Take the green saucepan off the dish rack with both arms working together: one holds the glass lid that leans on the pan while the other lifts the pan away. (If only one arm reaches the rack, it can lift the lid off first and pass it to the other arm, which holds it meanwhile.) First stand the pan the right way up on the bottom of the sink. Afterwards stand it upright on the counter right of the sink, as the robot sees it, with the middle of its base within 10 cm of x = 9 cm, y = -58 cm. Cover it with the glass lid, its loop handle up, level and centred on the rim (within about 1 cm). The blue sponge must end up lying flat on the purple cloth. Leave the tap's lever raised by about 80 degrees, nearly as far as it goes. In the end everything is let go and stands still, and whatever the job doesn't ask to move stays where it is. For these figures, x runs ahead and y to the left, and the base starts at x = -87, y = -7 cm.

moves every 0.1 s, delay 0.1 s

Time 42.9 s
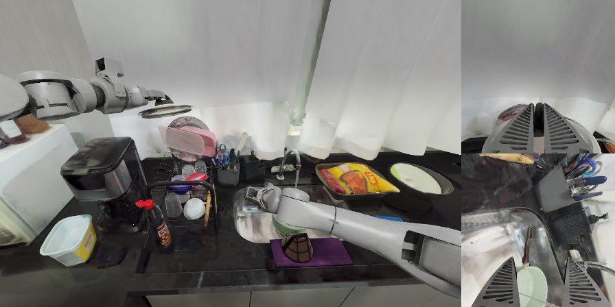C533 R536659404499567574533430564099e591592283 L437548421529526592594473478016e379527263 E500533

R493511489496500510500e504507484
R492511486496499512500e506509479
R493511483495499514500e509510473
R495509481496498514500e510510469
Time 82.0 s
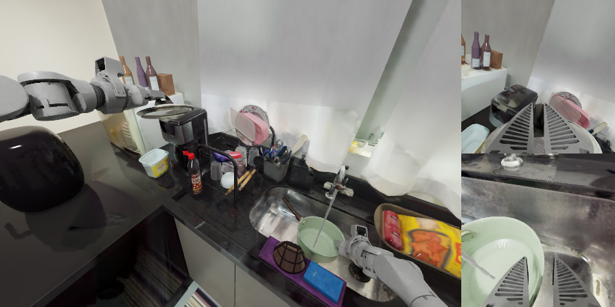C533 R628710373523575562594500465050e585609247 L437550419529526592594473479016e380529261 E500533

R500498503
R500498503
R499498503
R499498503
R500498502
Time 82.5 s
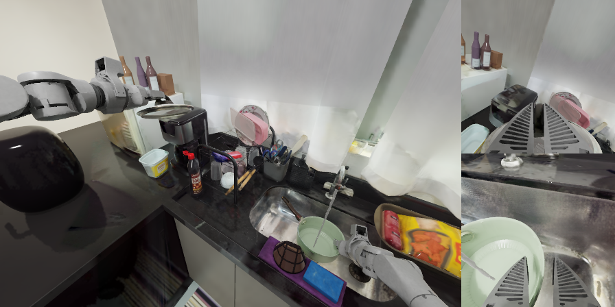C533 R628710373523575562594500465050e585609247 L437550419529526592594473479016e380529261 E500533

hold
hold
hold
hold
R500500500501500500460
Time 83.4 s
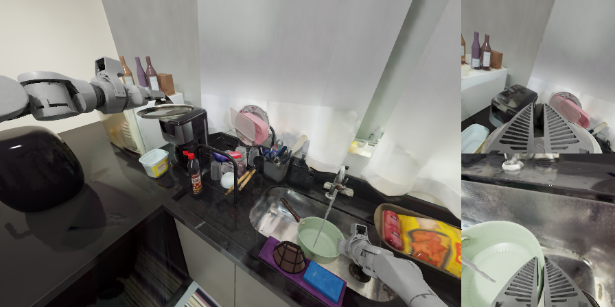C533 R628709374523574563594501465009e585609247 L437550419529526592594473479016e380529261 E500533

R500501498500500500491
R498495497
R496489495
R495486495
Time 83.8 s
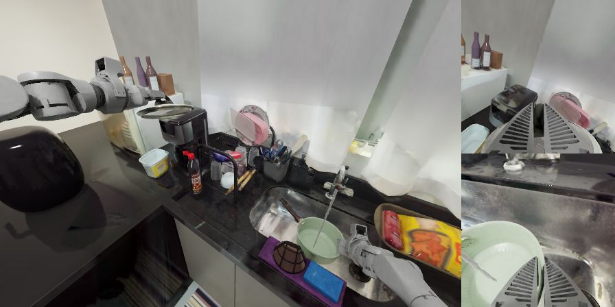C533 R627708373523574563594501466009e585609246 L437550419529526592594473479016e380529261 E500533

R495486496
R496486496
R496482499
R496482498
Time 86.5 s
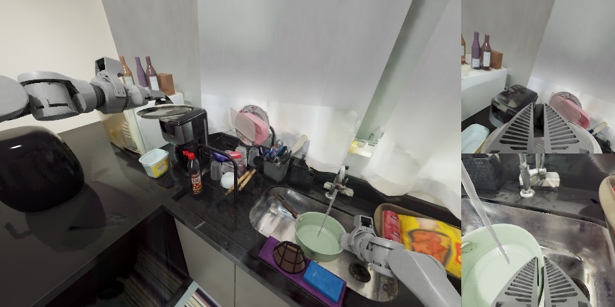C533 R622686366522574564593504463009e588607229 L437550419529526592594473479016e380529261 E500533

R529469444500505505492e520483449
R526456437500503504492e523474441
R516447437500499502492e524466438
R501445443499496501492e523461441
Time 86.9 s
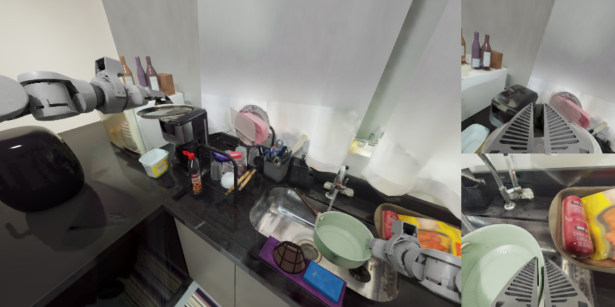C533 R634666346522573565590511458009e596599212 L437550419529526592594473479016e380529261 E500533

R489451451498493500492e521460451
R482462463497492499492e517465463
R483480475497494500492e511476477
R491495487497497500492e505489490
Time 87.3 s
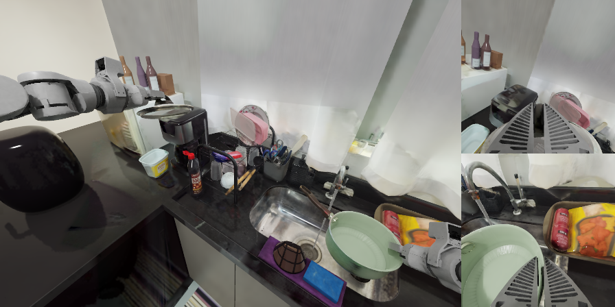C533 R630649333516573566593511465009e602588198 L437550419529526592594473479016e380529261 E500533

R498501493
R499501497
R499501498
R499501498
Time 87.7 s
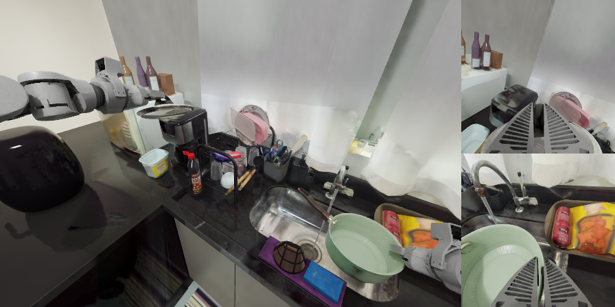C533 R630649331516574565593510465009e603586196 L437550419529526592594473479016e380529261 E500533

R499501498
hold
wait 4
R503501498e499499497
R512505493501502501492e498497494
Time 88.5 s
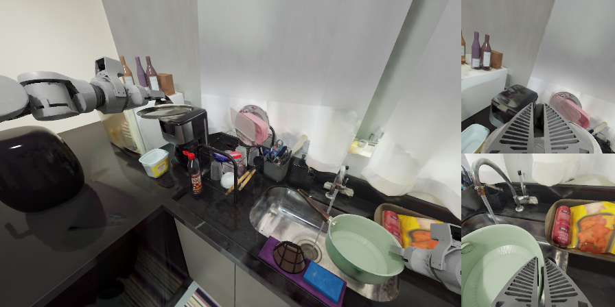C533 R629649331516574565593510466009e603585195 L437550419529526592594473479016e380529261 E500533

R525512486501504502492e497494489
R540516477501506503492e496491485
R550519467502506503492e495488482
R557519457502506502492e493485478
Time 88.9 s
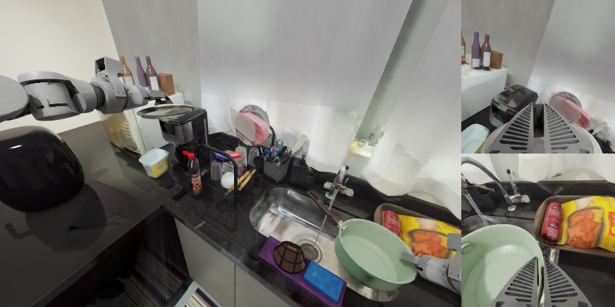C533 R642654324516574566591515461009e602582191 L437550419529526592594473479016e380529261 E500533

R561519445501506501492e493482477
R561515437500505500492e493480477
R558512429500503499492e493479477
R553508425499502498492e492479478
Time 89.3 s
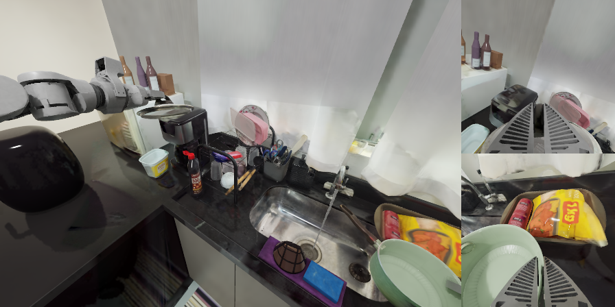C533 R666660303519573566589516457009e600575183 L437550419529526592594473479016e380529261 E500533

R545504423498501498492e493479480
R536500427497500498492e494481483
R527498435497499498492e495483486
R518497449e496487489
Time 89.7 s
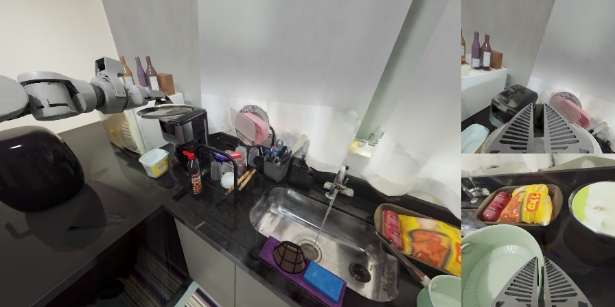C533 R681660276520574564589512457009e599569177 L437550419529526592594473479016e380529261 E500533

R510498468498499500492e497492493
R505499485e499497497
R502500495
R500501497
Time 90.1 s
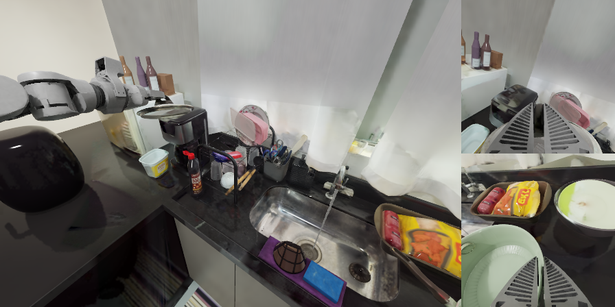C533 R684659269520575563590512458009e598566175 L437550419529526592594473479016e380529261 E500533

R500501497
R500501498
R500501497
R500500498
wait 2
R501506499501501499492
R501512499
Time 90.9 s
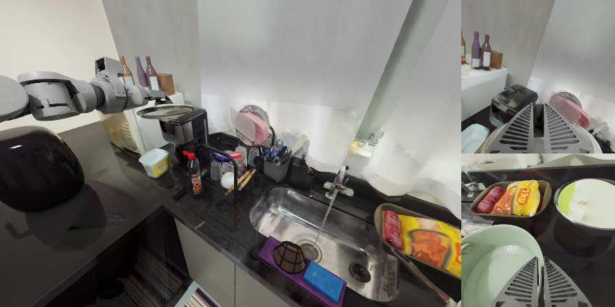C533 R684660268520575563590511457009e598567175 L437550419529526592594473479016e380529261 E500533

R501512501
R503509503
R501509503
R500508504
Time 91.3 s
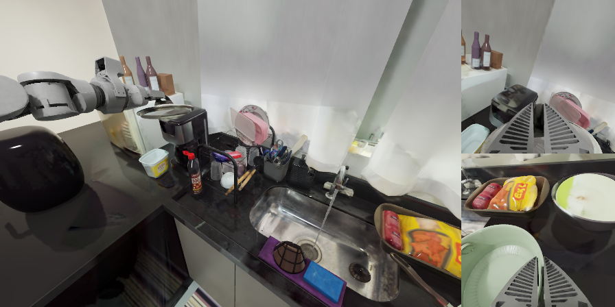C533 R684665266521575562589511456009e597569176 L437550419529526592594473479016e380529261 E500533

R500506505
R499505503
R498504501
R498504500500500500534
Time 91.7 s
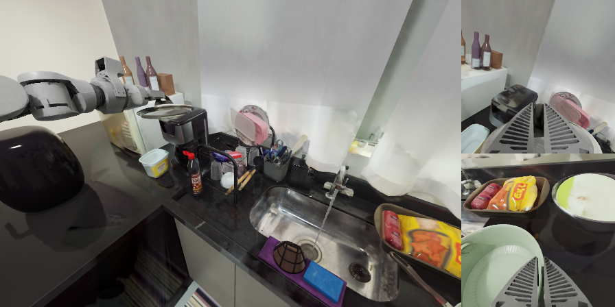C533 R685666268522574563590511457009e597570177 L437550419529526592594473479016e380529261 E500533

R498504500500500500534
R498503500500500500527
R500501500500500500505
hold
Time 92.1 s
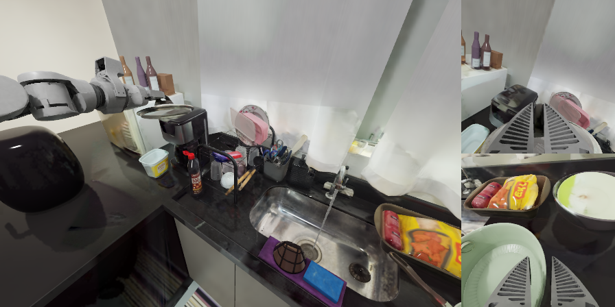C533 R684667268521574563590511457041e597570177 L437550419529526592594473479016e380529261 E500533

hold
hold
R500494500
R500487500
R500483499
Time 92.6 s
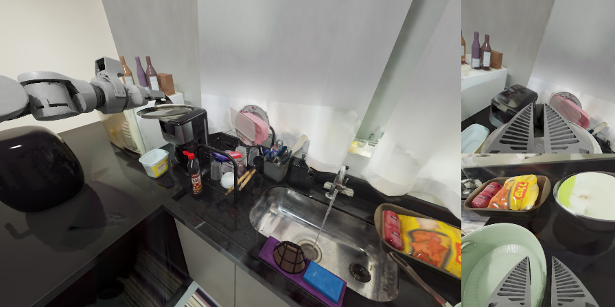C533 R684665269521574564590511457041e597570176 L437550419529526592594473479016e380529261 E500533

R499485497
R499485497
R499485497
R499485497
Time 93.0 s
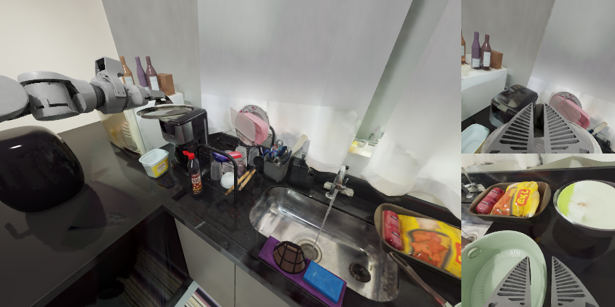C533 R685659269521574564590511457041e597567175 L437550419529526592594473479016e380529261 E500533

R499488497
R499488497
R499486497
R499485497
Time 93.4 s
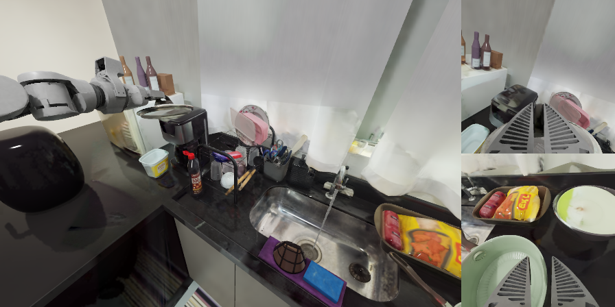C533 R685653269521574564590511457041e597564173 L437550419529526592594473479016e380529261 E500533

R498485497
R498485497
R498485497
R499485497
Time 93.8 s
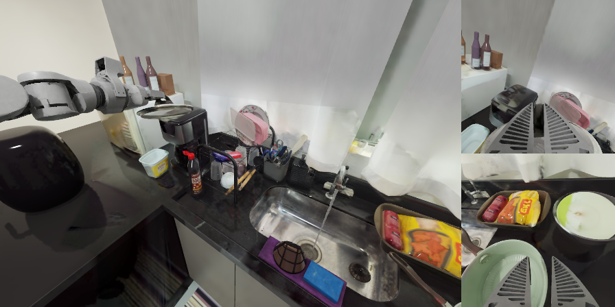C533 R684647269521574564590511457041e597561172 L437550419529526592594473479016e380529261 E500533

R499488497
R499494497
R498498497
R498499498
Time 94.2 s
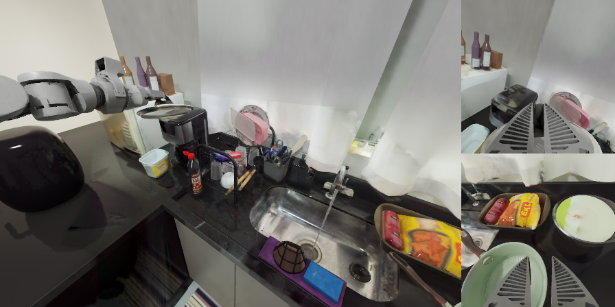C533 R685645268521574563590511457041e598559171 L437550419529526592594473479016e380529261 E500533

R499499498
R499499499
R499499499
hold
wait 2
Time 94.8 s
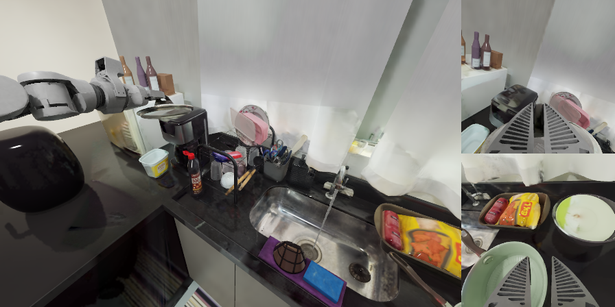C533 R684645268521575563590511457041e598559170 L437550419529526592594473479016e380529261 E500533

hold
B498494494
B495490488
B492486483
B491483481
B490482480
B489481480
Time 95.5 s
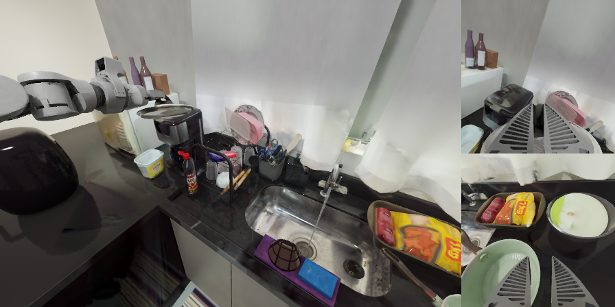C533 R683639268523575563589511455041e593553173 L439544425531526591593473476016e378523269 E500533

B489481480
B489481480
B489481480
B489481480
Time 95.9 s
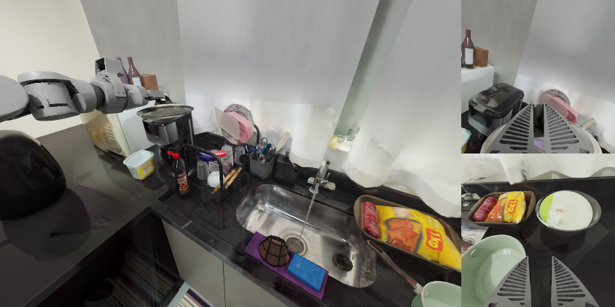C533 R683644271521575563590511457041e596558174 L436549422529526592594473479016e379529264 E500533

B489481480
B490481480
B490481480
B490481480
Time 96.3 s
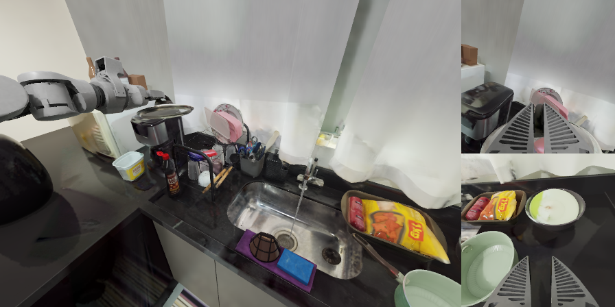C533 R687642269521575563589511457041e600556173 L441547421529526592594473478016e382526264 E500533

B489481480
B489481479
B489481479
B489481479
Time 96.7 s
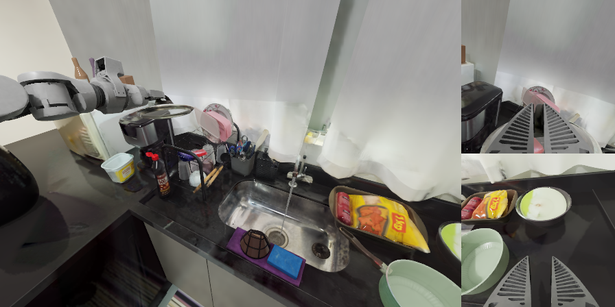C533 R688638266521575563589511457041e601552169 L442543418529526592594473478016e384522260 E500533

B489482480
B489482480
B489482480
B489482480
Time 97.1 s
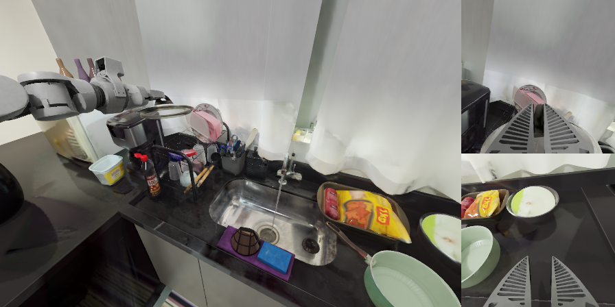C533 R686643268522575563589511456041e598557172 L441549422530526592593473478016e381528265 E500533

B489482480
B488482480
B488482480
B488482480
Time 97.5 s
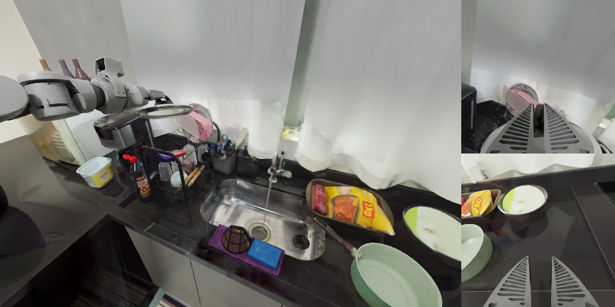C533 R684639272522575563589511455041e596554176 L440545427530526592593473477016e380524270 E500533

B488482480
B487482480
B487482479
B487482479
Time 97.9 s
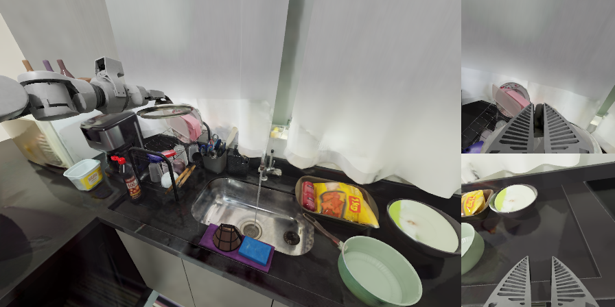C532 R687642269521575563590511457041e600556172 L440548420529526592594473479016e382527262 E500533

B487482479
B487482480
B487482480
B487482480
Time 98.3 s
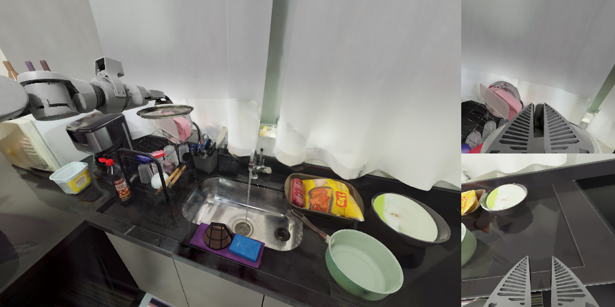C533 R687642269522575563589511456041e599556172 L441547422530526592594473478016e382526264 E500533

B487482480
B487482480
B488482480
B488482480
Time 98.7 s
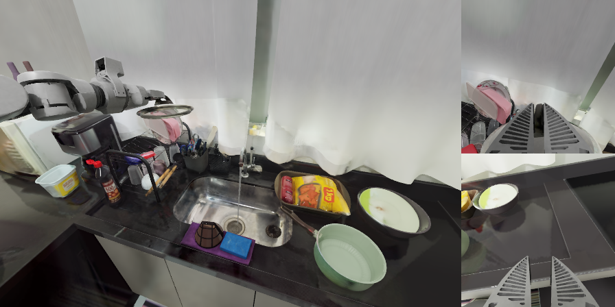C533 R687643270521575563590511457041e600557173 L439548420529526592594473479016e382527262 E500533

B488483480
B487483480
B487483480
B487482480
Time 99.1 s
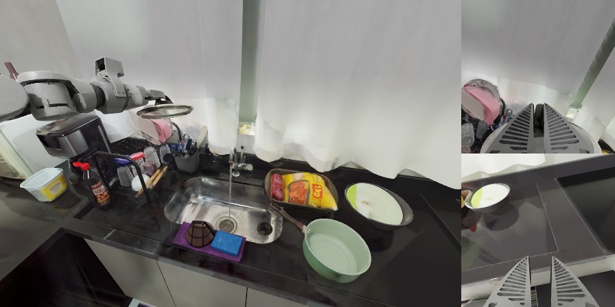C533 R687642269521575563590511457041e600556172 L440548420529526592594473479016e382527263 E500533

B487482479
B487482479
B487482480
B487482480
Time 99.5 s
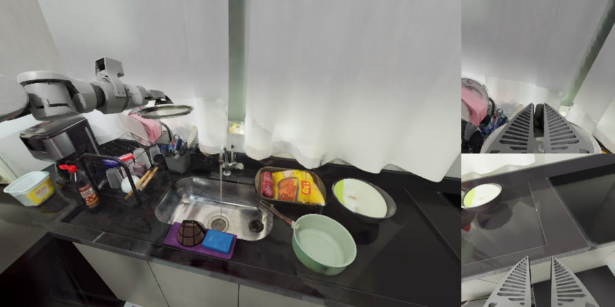C533 R685640269522575563589511456041e598554173 L439545422530526592594473478016e380524265 E500533

B487482480
B488482480
B488482480
B488482480
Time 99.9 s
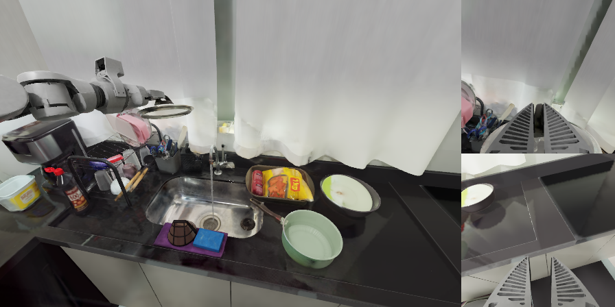C533 R684644271521575563590511457041e597558174 L436549421529526592594473479016e379528263 E500533

B487482480
B487482479
B487482479
B487482479
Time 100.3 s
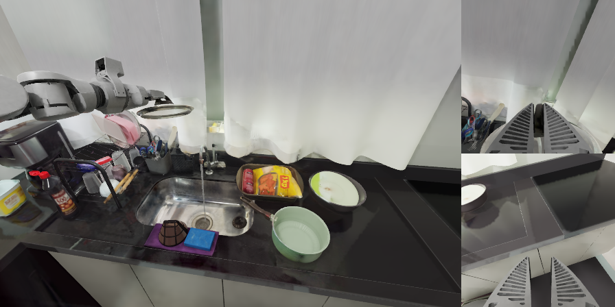C533 R686641267522575563589511456041e598555172 L440547421530526592593473477016e381526264 E500533

B490486486
B493490491
B496494496
hold
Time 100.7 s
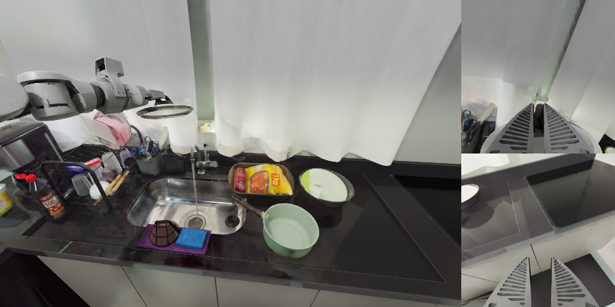C533 R684639268521575563590511457041e597553171 L436544418528526592594473479016e379523260 E500533

hold
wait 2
L501500501e500501501
L502502505502500499490e501505504
L505504510503500499490e502511508
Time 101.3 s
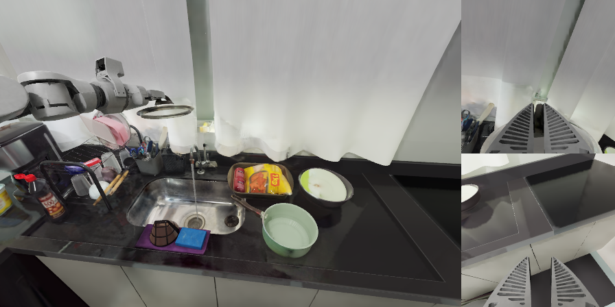C533 R686642274520575564590511459041e601556175 L436547421527526593594473480016e382528263 E500533

L508509515504501499490e503517512
L512511518506501499490e505523515
L515515520507501498490e507529517
L520521520508502497490e509535518
